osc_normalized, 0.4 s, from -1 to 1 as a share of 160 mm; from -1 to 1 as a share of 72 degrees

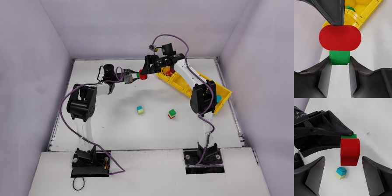R 463 2 192, 26 81 -52, 58 -56 -59, 67. L 472 50 151, 22 -97 -9, -79 -13 -59, 31. Camera -171 6 947, 51 -1 -86, -2 -100 0

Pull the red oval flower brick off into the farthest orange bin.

[0.003, -0.001, 0.009, 0.002, 0.000, 0.001, -0.34, -0.001, 0.000, -0.002, 0.001, 0.003, 0.000, 1.00]
